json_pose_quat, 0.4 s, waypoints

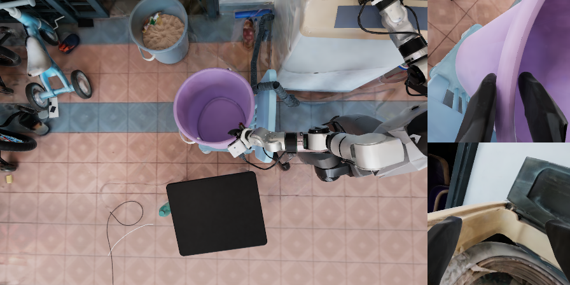R 473 -140 907, 98 13 16, 8 -95 31, 83. L 205 408 650, 33 45 -83, 87 21 45, 22. Camera 138 462 1704, 7 3 -100, -42 -91 -6
{"right": {"position": [0.473, -0.140, 0.907], "rotation": [0.070, 0.632, 0.147, 0.757], "gripper": 0.083}, "left": {"position": [0.205, 0.408, 0.650], "rotation": [0.002, 0.560, 0.776, 0.289], "gripper": 0.022}}

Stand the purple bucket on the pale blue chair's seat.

{"left": {"position": [0.213, 0.403, 0.638], "rotation": [0.005, 0.567, 0.772, 0.286], "gripper": 0.000}}
